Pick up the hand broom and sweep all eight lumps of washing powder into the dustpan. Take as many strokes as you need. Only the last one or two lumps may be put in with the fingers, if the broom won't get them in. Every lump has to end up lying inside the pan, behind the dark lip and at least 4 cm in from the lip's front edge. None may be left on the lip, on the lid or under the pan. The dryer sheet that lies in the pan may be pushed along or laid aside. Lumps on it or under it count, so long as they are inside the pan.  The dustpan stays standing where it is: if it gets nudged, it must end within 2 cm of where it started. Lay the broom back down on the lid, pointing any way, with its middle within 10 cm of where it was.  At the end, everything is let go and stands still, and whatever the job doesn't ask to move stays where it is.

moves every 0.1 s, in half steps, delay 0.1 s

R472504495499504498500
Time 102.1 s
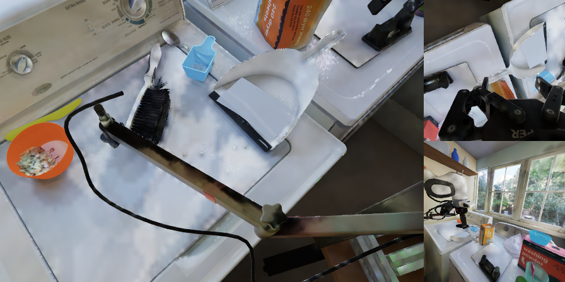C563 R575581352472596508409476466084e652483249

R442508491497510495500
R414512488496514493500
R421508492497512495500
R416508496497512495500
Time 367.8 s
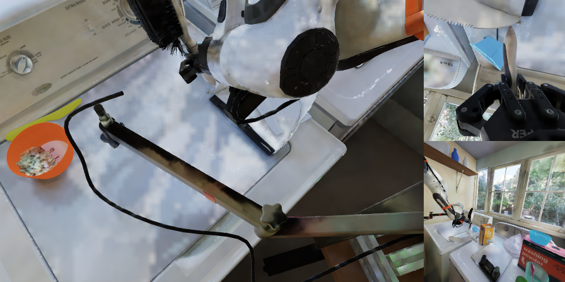C563 R490609357461563567427524436024e591495280

R503516505
R501512504
R497510505
R495508505
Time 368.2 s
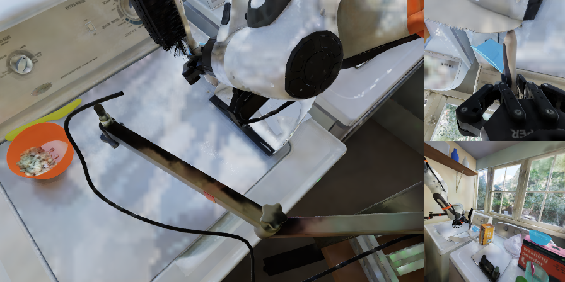C563 R491610357461563567427523436024e591495280

R495506505
R495506505
R495506505
R495506505
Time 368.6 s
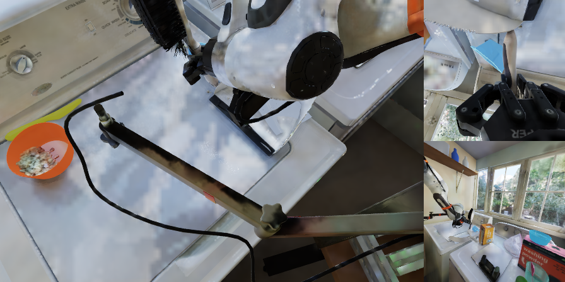C563 R491610357461563567427523436024e591495280

R495506505
R493504504
R490502503
R490498501
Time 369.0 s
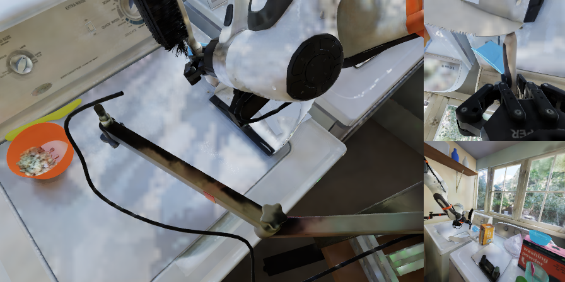C563 R492611358461563567426522436024e590495280

R492498500
R496498499
hold
hold
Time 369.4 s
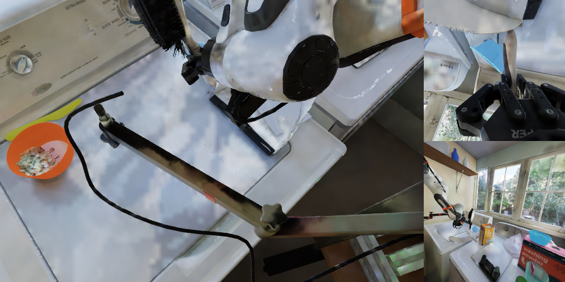C563 R491611358460562567426522436024e589496280

R502502499
R502504499
R502508499
R502510499
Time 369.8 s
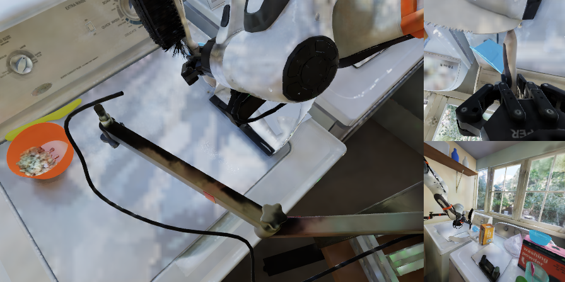C563 R491611358460562568426522436024e589496280

R502510499
R499510498
R499508498
R498508499
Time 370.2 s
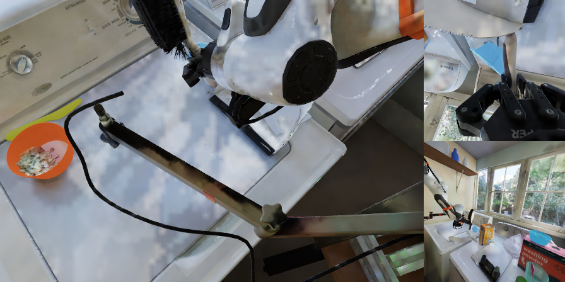C563 R491612358461562568426522436024e588496280

R498508499
R498510499
R498508499
R499506498
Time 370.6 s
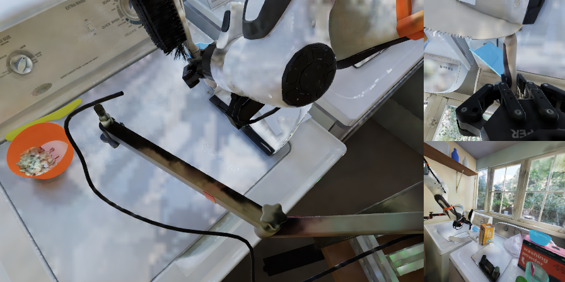C563 R491613358460562568426522436024e588497279

R500500500
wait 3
R497500497
R494500493
R491500490
R488500487
R488502485
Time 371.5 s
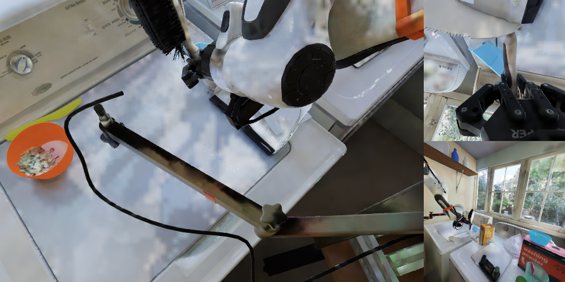C563 R490613358460562567426522436024e588497279

R486502485
R486502485
R486502485
R486502485
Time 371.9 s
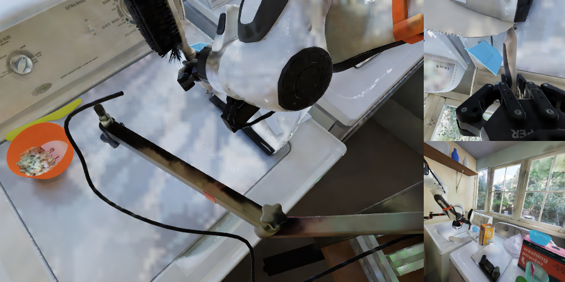C563 R488613356459562567426521436024e587497279

R486502487
R488502487
R489500489499502498490
R489500489
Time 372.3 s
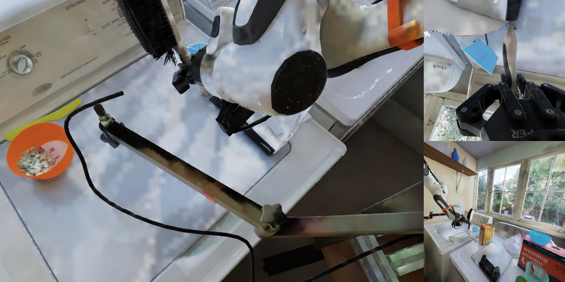C563 R486612354459562566426520435024e587497278

R489500489
R492500492
R495500495
hold
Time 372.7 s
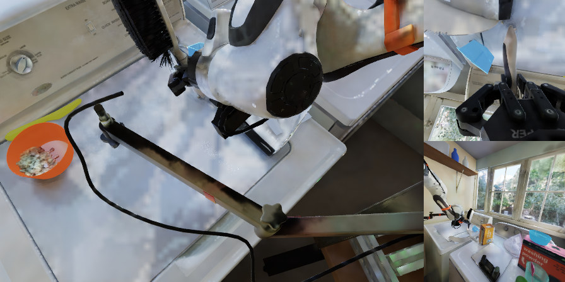C563 R484612352458563566426519435024e587498278

hold
hold
hold
hold
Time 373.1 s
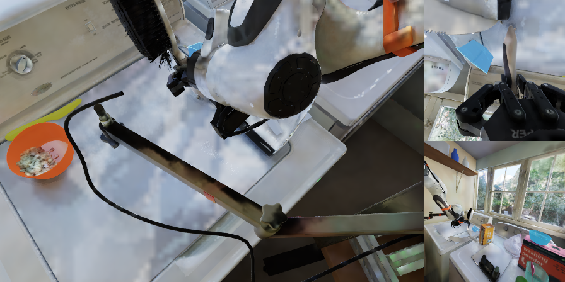C563 R484612352459563566426519435024e586498278

hold
R503500503
R505500503
R505500503
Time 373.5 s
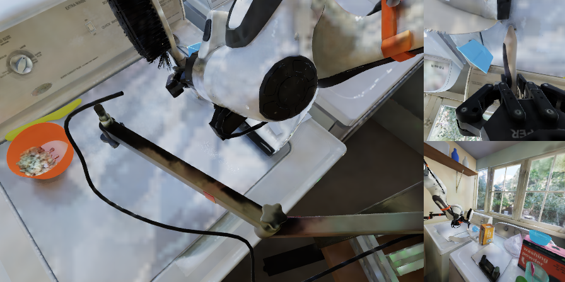C563 R484612352460563567426521436024e586498278

R504500501
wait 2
R504496501498498501490
R505492503498494501490
R504490499498480501490
R501490496496464501490
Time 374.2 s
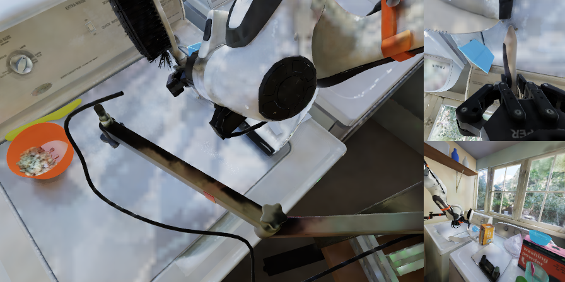C563 R484612352460562567427522435024e586498278

R498488492493456504490
R497488495491454505490
R495488491489452505490
R493488488489452505490
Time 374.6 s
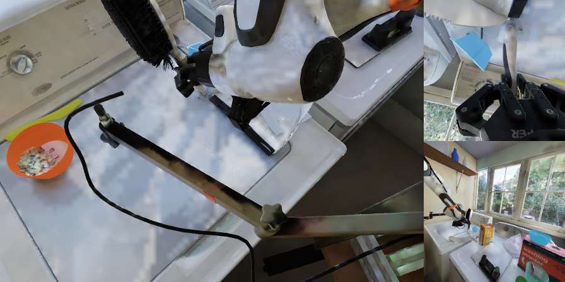C563 R484613352446562557443522421024e588497283

R494488487488452503490
R499488488488454501490e566496629
R505490488489454499490e590508666
R510492489489454499490e609530696
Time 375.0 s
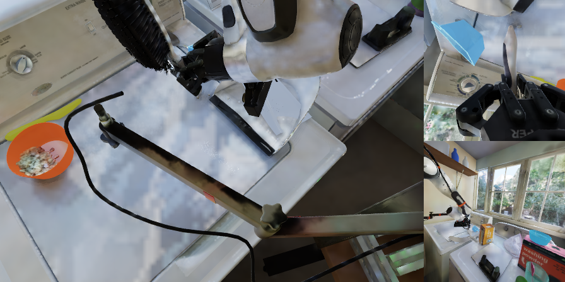C563 R481612350432562541463519409024e593497296

R511492489493446498490e621554712
R510494489493440498490e622580714
R507492488492434500490e613600706
R502488491490432503490e598614687
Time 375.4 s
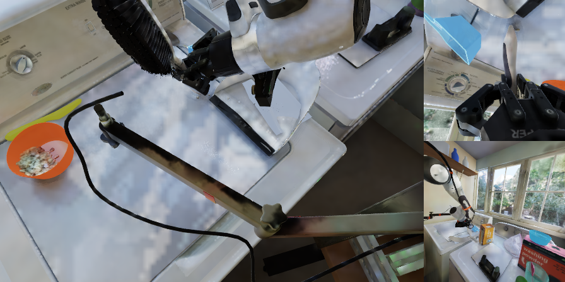C563 R483612348428564527480519404024e603500315

R495488497489434505490e572624659
R489496499487440506490
R487512489486458504490
R484516477488474503490
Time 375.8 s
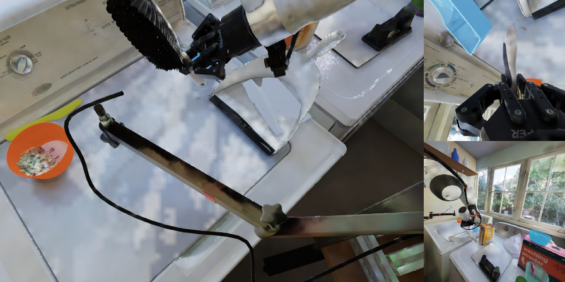C563 R484609349423564504509518402023e615511335

R486516473492484500490
R495510474493488498490
R503508481495490497490
R507510486495492495490
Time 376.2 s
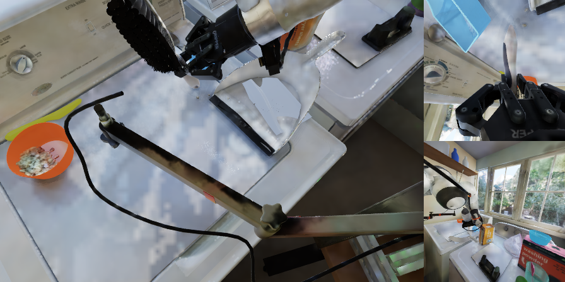C563 R482610347422562498515516402023e615518340

R506512490495494497490
R502512493
R501512498
R502508499
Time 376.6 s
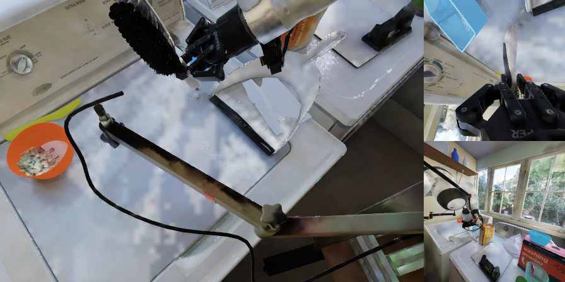C563 R482610346422563494519514403023e614519340

R502504501
hold
hold
hold
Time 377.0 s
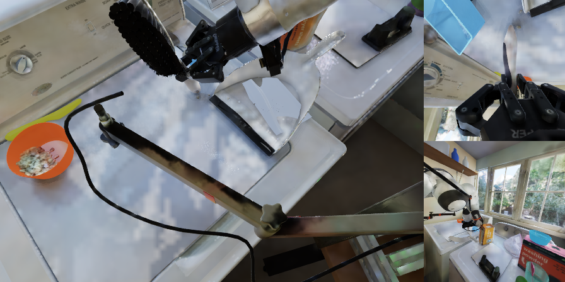C563 R482611346422563493518512402023e614520341

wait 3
R501500498
R499500496
R498500494
R497500495
R497502497
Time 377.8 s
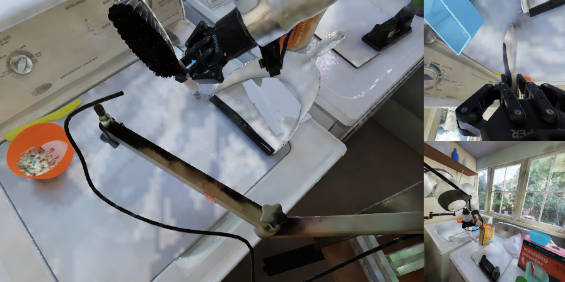C563 R482611345423563493519512403023e613520340

hold
R501504502
R501506504
R501508504
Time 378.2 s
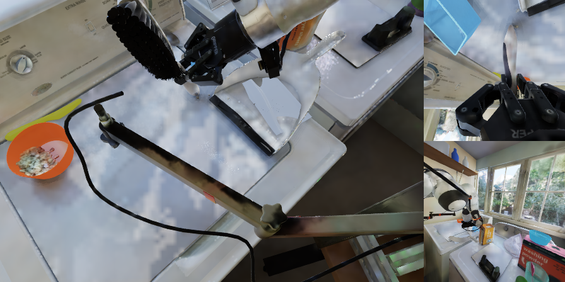C563 R482612344423563493519512403023e613520340

R499510504
R499510504
R499510504
R499510504
R499508504
R499508504
R499508504
R499508502
R500500500500500500490
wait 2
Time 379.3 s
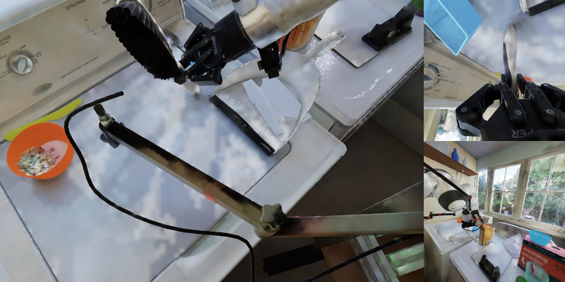C563 R481612345423563493519512403023e613520340

hold
R503500497
R506500492502500499490
R507500486
R507500481502502499490
R508500475
R511500470502504499490
R512498466
R515498465
